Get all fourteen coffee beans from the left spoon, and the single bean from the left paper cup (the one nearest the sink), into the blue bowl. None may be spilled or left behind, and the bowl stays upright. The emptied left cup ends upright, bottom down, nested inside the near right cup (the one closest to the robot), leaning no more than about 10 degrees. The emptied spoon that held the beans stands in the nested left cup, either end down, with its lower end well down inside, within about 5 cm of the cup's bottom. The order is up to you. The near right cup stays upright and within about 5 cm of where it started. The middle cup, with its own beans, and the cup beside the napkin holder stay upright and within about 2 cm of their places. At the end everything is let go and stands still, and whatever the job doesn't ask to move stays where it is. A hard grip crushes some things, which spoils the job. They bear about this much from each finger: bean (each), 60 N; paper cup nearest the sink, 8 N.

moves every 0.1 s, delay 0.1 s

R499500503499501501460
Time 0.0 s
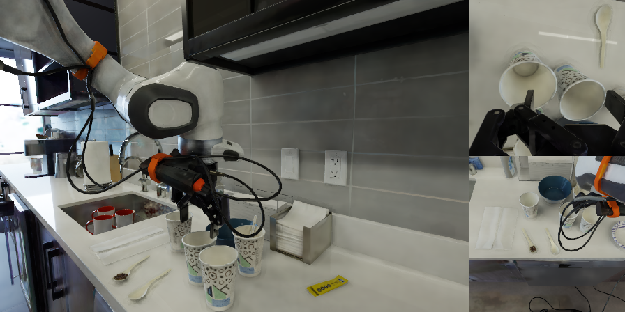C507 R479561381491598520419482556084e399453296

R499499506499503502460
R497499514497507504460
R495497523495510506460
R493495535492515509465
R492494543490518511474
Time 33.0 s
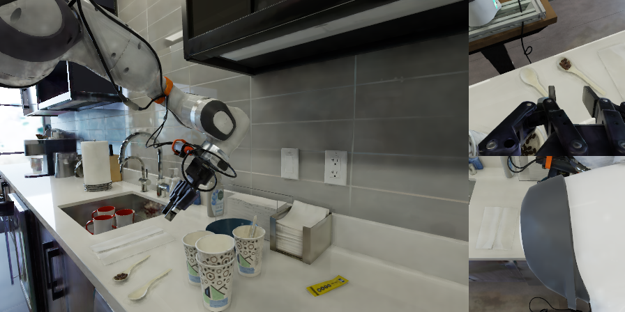C507 R453560406440575472457500590036e421468343

R483534517504470495500
R484534518505470495500
R483534518505470496500
R483533519505470496500
R484532518505470496500
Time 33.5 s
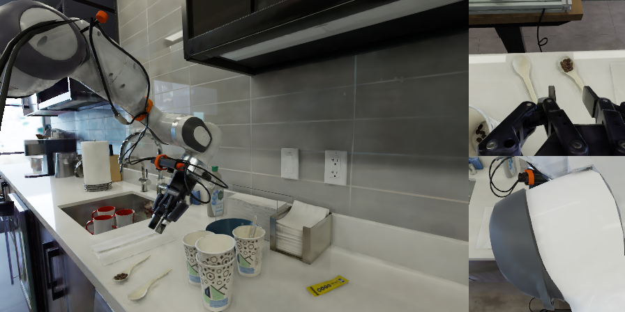C507 R442573412456577454427499568036e416472350

R491524515504477496500
R493521514504479496500
R495519513504481497500
R496517513504482497500
R497514511504485497500
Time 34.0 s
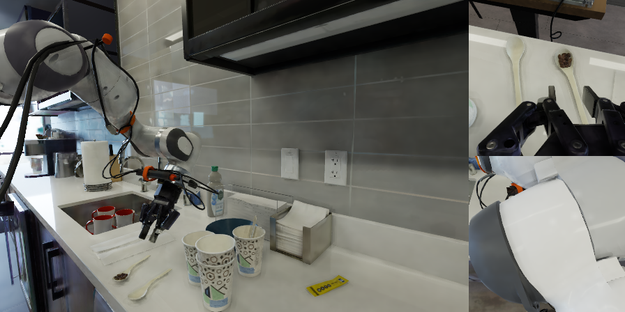C507 R435582416470579446412499548036e412475355

R498513511504486497500
R499511510504487498500
R500510509504488498500
R500510509503489498500
R501509508503490497500
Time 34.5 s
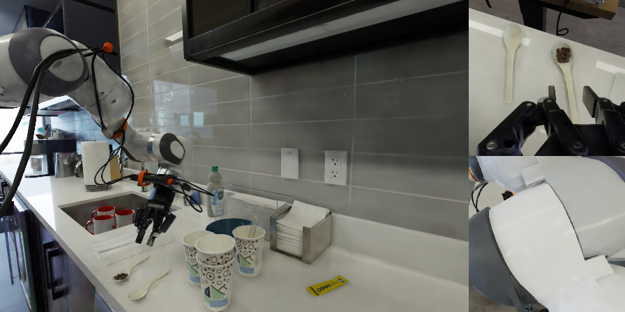C507 R432585418476580444407499538036e410476356

R500509509503490497500
R500509509504490497500
R501507508503491498500
R503505507503493498500
R504504506503494498500
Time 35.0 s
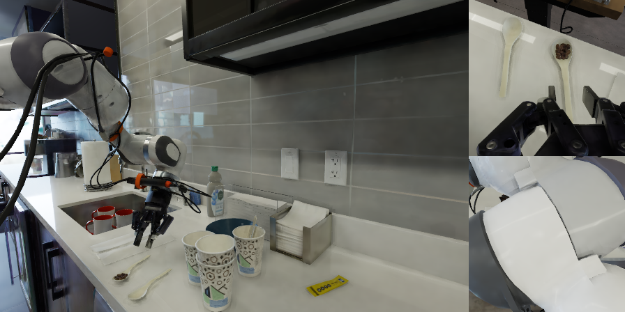C507 R431588419480580444405499532036e409477357

R505503506503494498500
R505502506503495498500
R505502506503495498500
R503502504502496498500
R502501502502497499500
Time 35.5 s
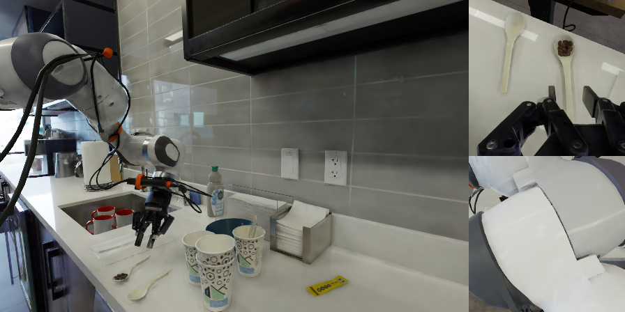C507 R431588420483581444404499529036e409477358

hold
hold
R502500498
R501499497
R500499498
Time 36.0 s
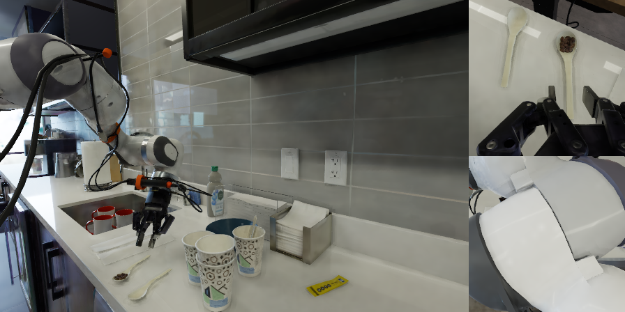C507 R432589421484582445404500527036e408477358

R499499499
R498498499
R498498500
R499498499
R499498499
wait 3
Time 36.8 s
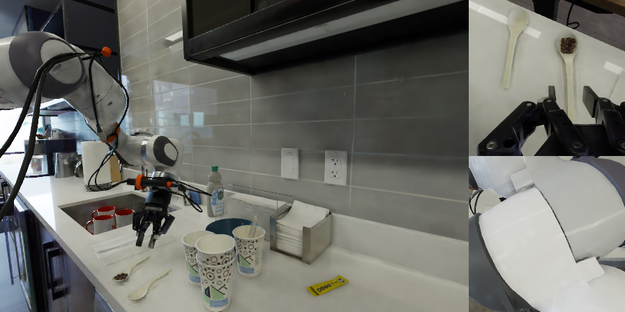C507 R432588420485582445404500527036e408477357

hold
hold
hold
R499502500500500500488
R498504499500500500488
R495508495500500500491
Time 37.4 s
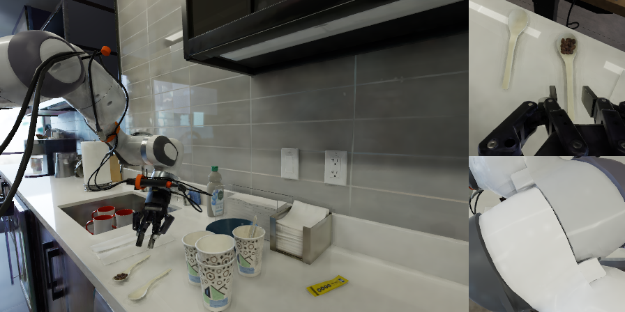C507 R432588420484582445404500527029e408477357

R492512492
R491515490
R490516490
R492511493
R493510495
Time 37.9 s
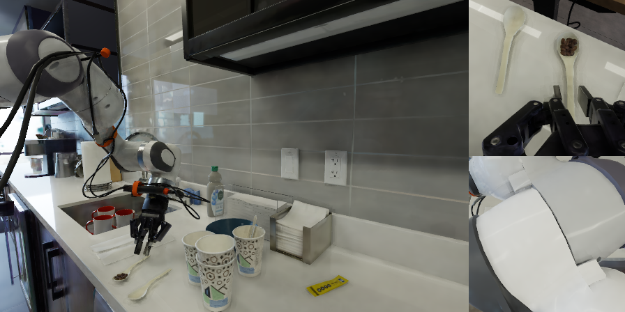C507 R430593417485582445403500526024e407476357

R494508497
R495506499
R496506500
R496507501
R496507501
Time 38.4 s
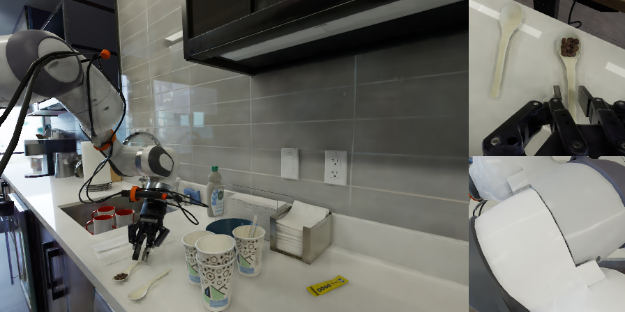C507 R430596416485582445403500526024e407476357

R496508502
R496509502
R496509503
R496509503
R496507504
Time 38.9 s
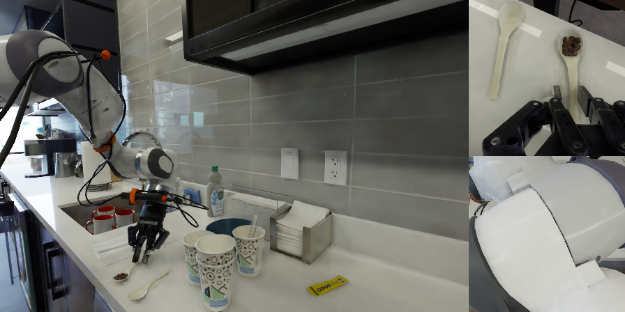C507 R430598415486582445403500526024e407476357

R496506504
R496506504
R496506504
R496506504
R497505504
R498504504
R499504504
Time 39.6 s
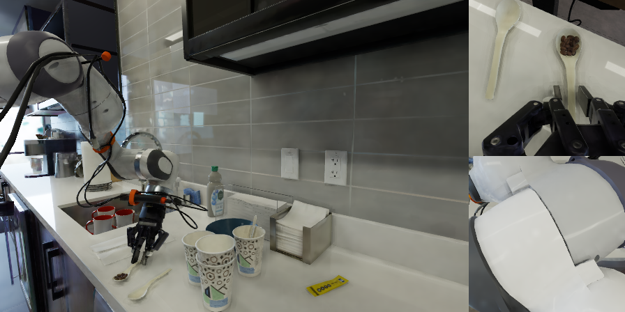C507 R429599415485582445403500526024e407477357

R499504504
R500504503
R500504502
R500504501
R500504501
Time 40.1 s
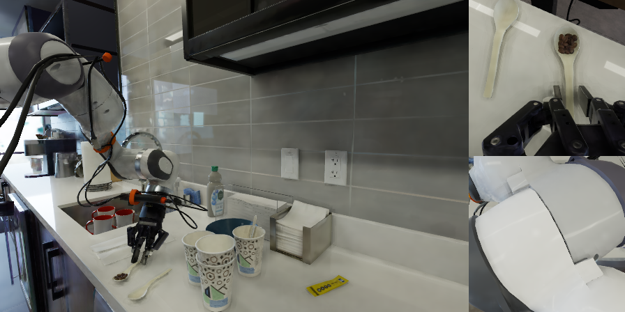C507 R428599416485582445404500526024e407477358

R501504501
R501504501499500500476
R501504501499500500476
R501504500499500500479
R500504499499500500488
R500504498499500500491
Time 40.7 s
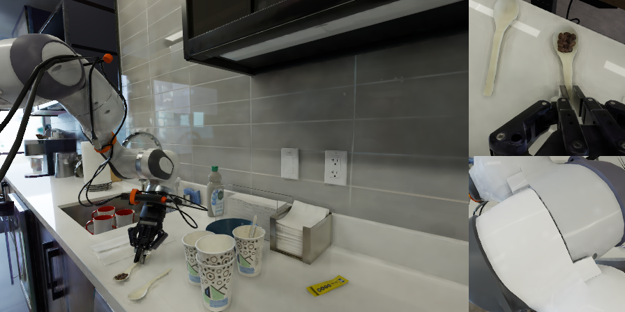C507 R429599416484582445404499527009e407477358

R500504498499500500491
R500504498499500500491
R500504498
R500504498
R500504498
R500504498
R500504498
R500504498
R500504498
R500504498
R500504498
R500504498
R500504498
R500504498
R500502498
R500500498
R502495500499498500492
R505490502499496500491
R510481506500493500492
R516473508500489500492
R525462511500484500492
R531455514500480501492
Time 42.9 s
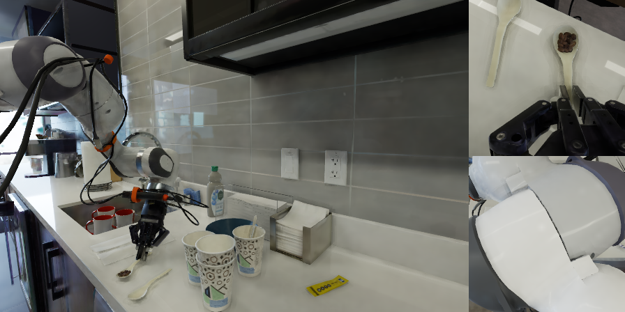C507 R430597419487583446403499523009e407478359

R537453518501476501492
R541453521501473501492
R543458522501472501492
R543463522500472501492
R533472515499478500492
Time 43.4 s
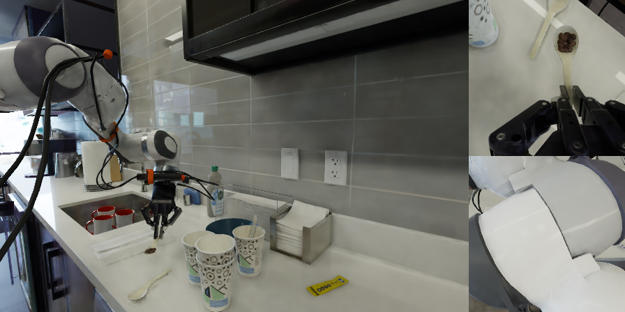C507 R442585428501585448400498496009e408478359

R534476516499477500492
R537477518499475500492
R542477523499472500492
R545478526500471500492
R547479528501470501492
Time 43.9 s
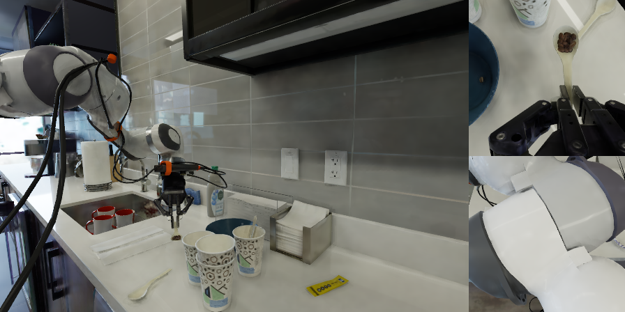C507 R453580436514586451405498468009e410481361

R547481530502470501492
R546481530502471500492
R542481527502473500492
R533482521501478499492
R528482518501480499492
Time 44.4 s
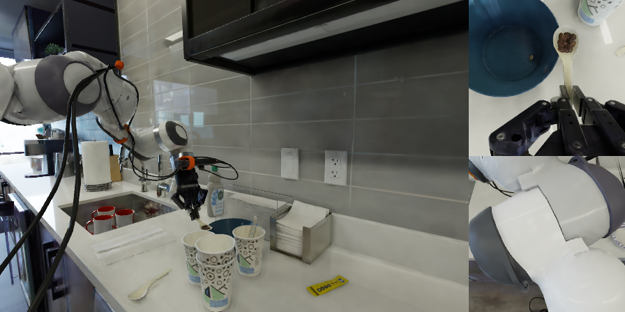C507 R467577446526588461420497441009e412484363

R525483516501482499492
R523483514501484499492
R520484511500487499492
R518484509500488499492
R516484509500489498492
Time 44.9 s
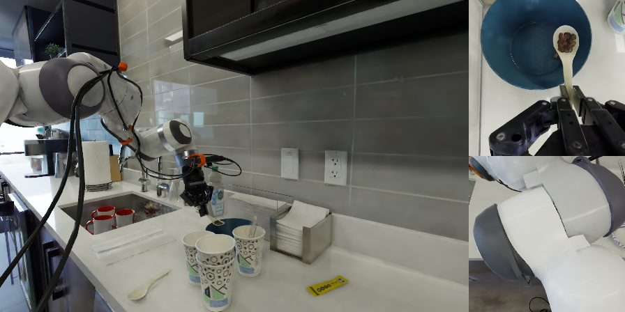C507 R473576451531589466429498429009e414485363

R515485508500490498492
R515484508500490498492
R513485506500491498492
R513485506500492498492
R513485505500492498492
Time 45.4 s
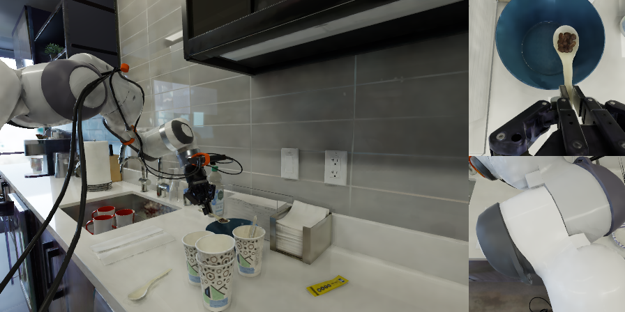C507 R476575453533589470435498424009e415486364

R511485504500493498492
R510485503500494498492
R509485502499494498492
R508485502499495498492
R508486502499495498492
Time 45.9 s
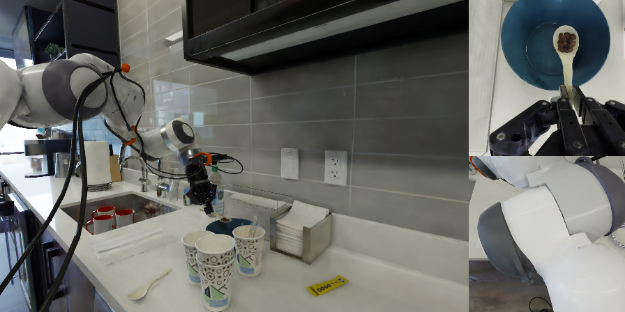C507 R478575454534590471437499423009e415486364

R506488501500496499492
R503491499
R501494498
R499496497
R498497497
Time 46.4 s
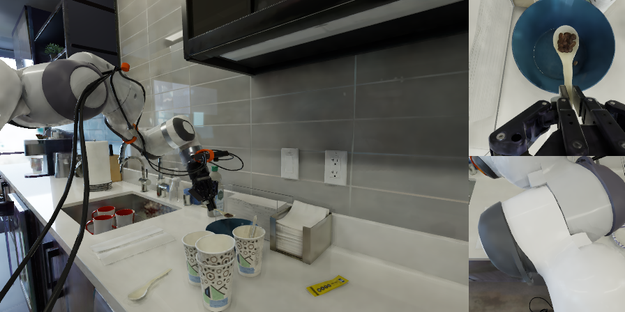C507 R480572455536589472440499420009e415486363

R498498497
R498499497
R498500496
R498501496
R499501497
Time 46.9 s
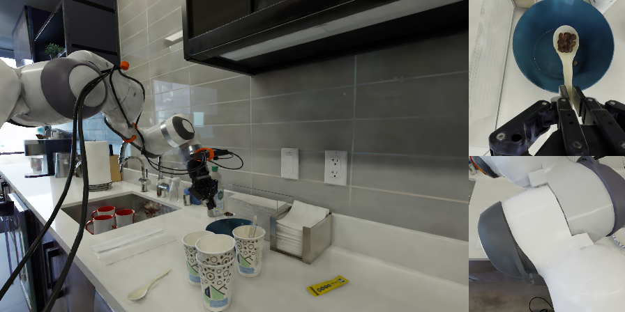C507 R480571455536589472441499420009e415485363

R499501498
hold
hold
hold
hold
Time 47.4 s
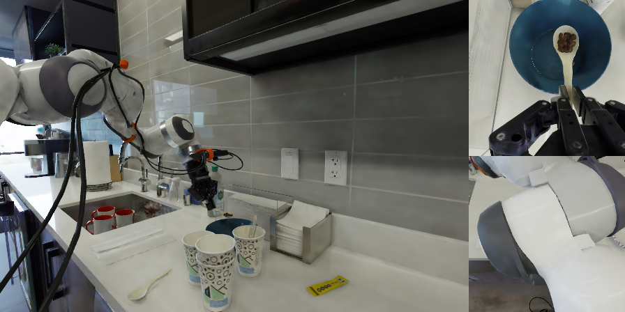C507 R479572454536589472440499420009e416484362

hold
R500500501501500501492
R500501501502501502492
R500501501505501506492
R500502501507501509492
R500502500511501514492
R499501499513500518492
R499501498515500521492
R498500497516499522492
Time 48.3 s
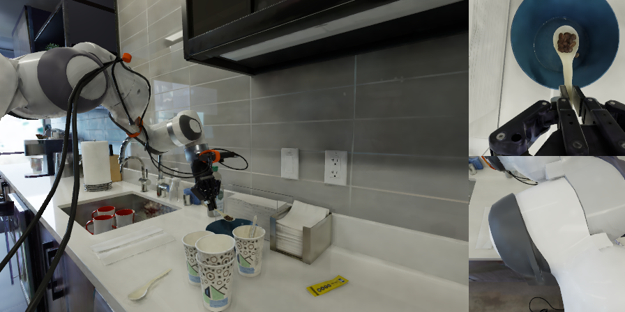C507 R480572455524595482439500421009e419482359

R498500496516499521492
R498501496515499520492
R499501495514499519492
R500501495514499519492
R502500495514499518492
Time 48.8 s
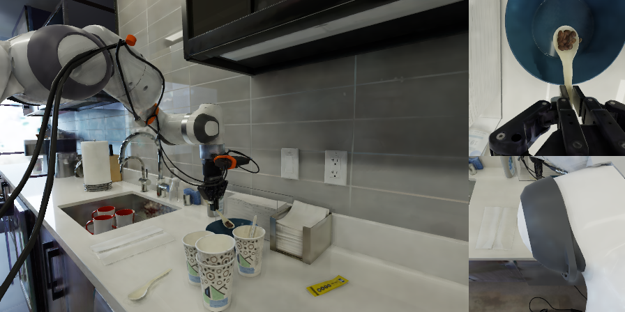C507 R482572454499600501439500421009e426477351

R503499494513499518492
R505497494513499517492
R505496495513499517492
R506494495513499517492
R506493494513498517492
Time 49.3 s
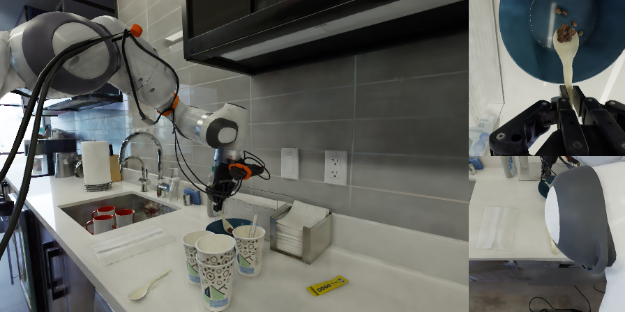C507 R484571452478596517438500421009e432476345

R505489492513498517492
R505486491513498517492
R504478487512499516492
R503470483510500515492
R502458476509501513492
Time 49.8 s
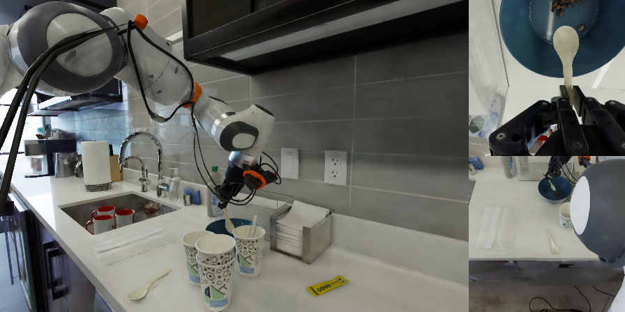C507 R488567448461587531438501422009e437475339

R500448471508503511492
R498444462507505508492
R496443454506506507492
R492453451504507505492
R491464449504508504492
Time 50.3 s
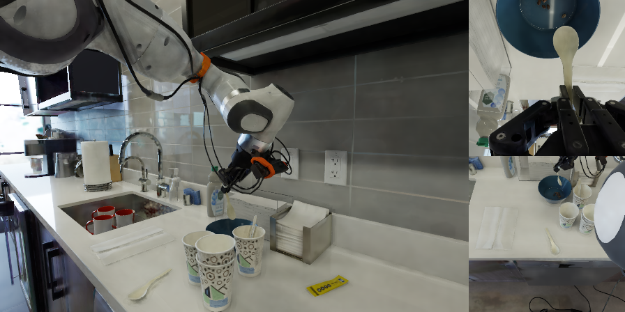C507 R492549437456580541432500427009e435468330

R490474452503509504492
R489481452502510503492
R490485451502510503492
R491486451502511502492
R493490465503509501492
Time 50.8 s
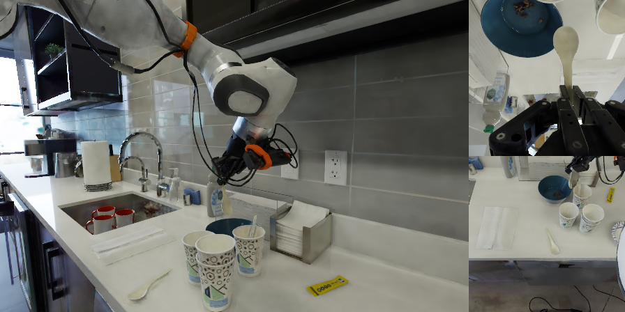C507 R490540419459578547424499435009e423459318

R494490465503509500492
R495491464503510500492
R496490458503511500492
R498491468503509500492
R498491466503508500492
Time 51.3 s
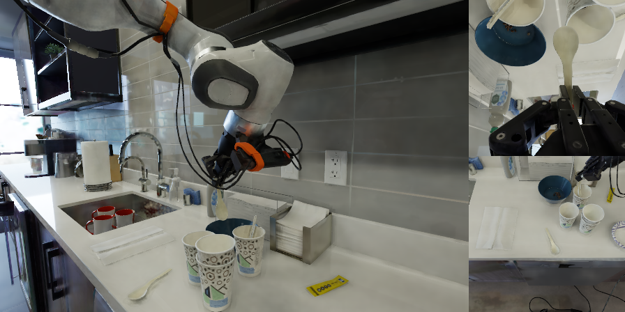C507 R488538404464578551417499444009e412455310

R498493467503507500492
R498494466503507500492
R500495472503506500492
R500495476503504500492
R500496481503502500492
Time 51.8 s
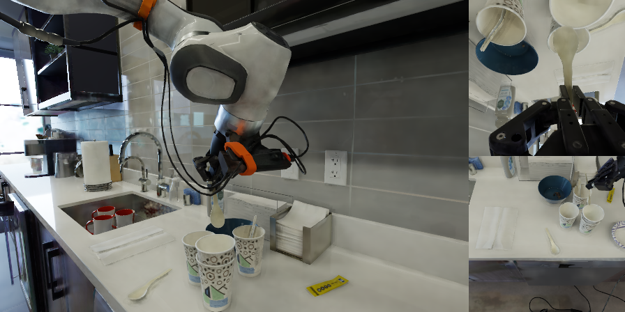C507 R487537391468578554413498451009e404453304

R501497483503501500492
R501497485503501500492
R502497487503500500492
R502496490
R502496491
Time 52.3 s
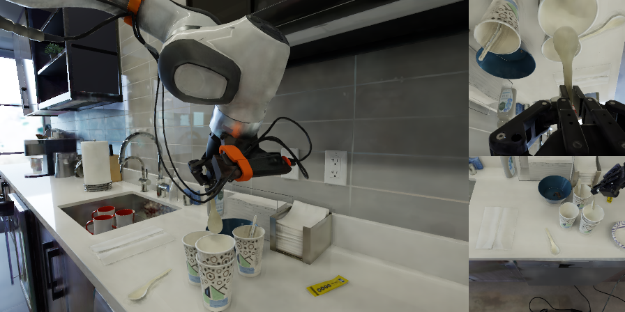C507 R486538385470578555411499454009e400453302

R502496491
R502496490
R502496491
R502495493
R501494496
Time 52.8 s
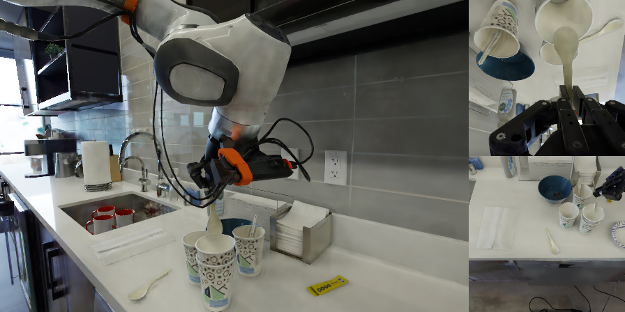C507 R486539382470578556411499454009e399453301

R501494497
R501494498
R501494498
R501495500
R501496501
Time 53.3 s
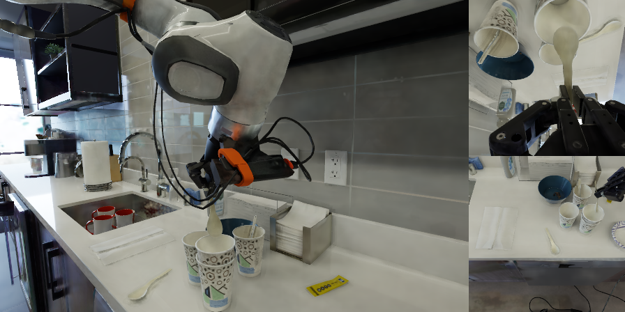C507 R486538381470577556412500453009e399453300

R502497503
R502498503
R501500503
R501501503
R501502502
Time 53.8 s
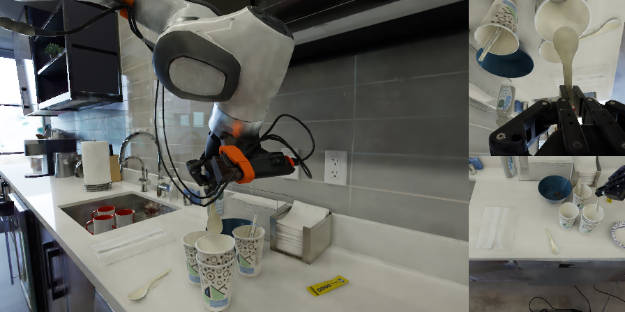C507 R486537381470577557412500453009e399453300

R502502502
R502502501
R502501501
R502501501
hold
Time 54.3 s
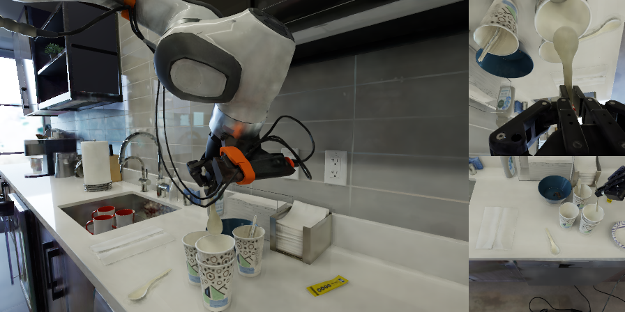C507 R487537381469577556412500453009e400453300

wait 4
R499502500
R499505500
R499515500
R500524500
R500537500
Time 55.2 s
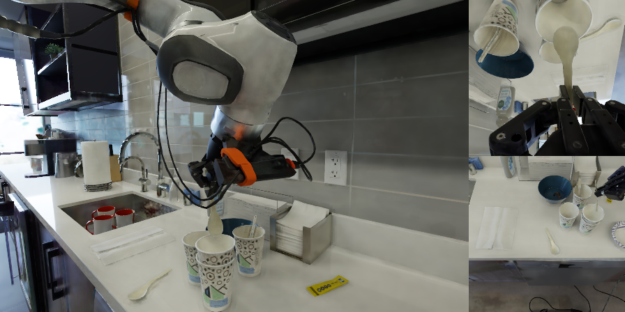C507 R487539382469576556412499453008e401453301

R501548499
R501551499
R500548499
R500540499
R501532498500501497492
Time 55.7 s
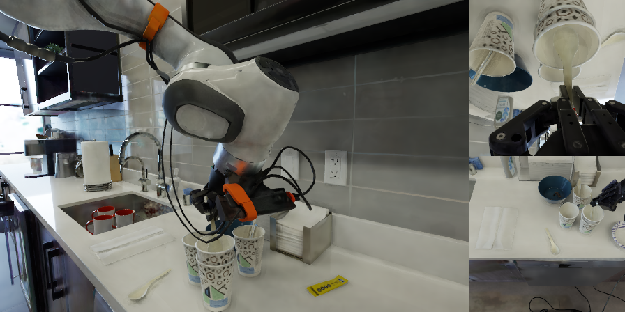C507 R487553382468576556412497453008e406453303

R501526498500501497492
R500521498500500497492
R500518498500500497492
R500514498500500497492
R500513498501500497492
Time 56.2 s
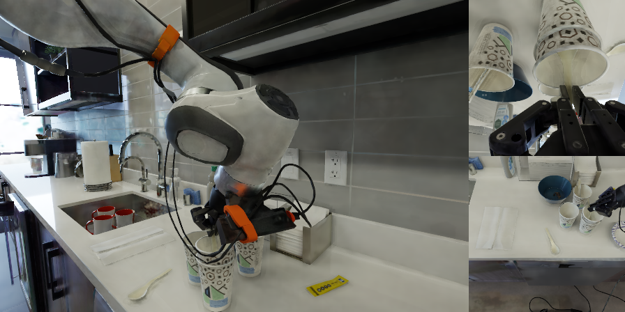C507 R487561382468576556412497453008e410454305

R500513498501500497492
R500514497500501497492
R500512497
R500511497
R499510498
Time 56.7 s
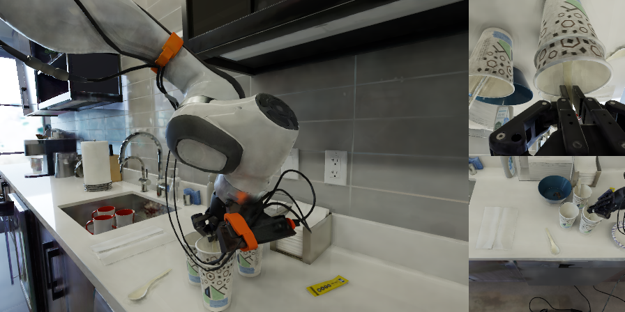C507 R487564382468576556412498453008e411454306

R499509498
R499507497
R500506497
R500505497
R500505497
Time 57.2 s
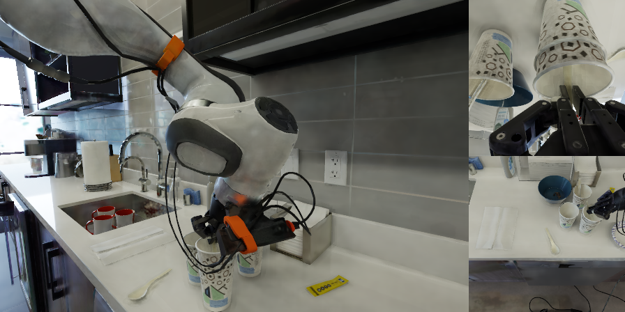C507 R487565382468576556412498453008e411454306

R500505497
R499504498
R498502498
R498500499
R499498499
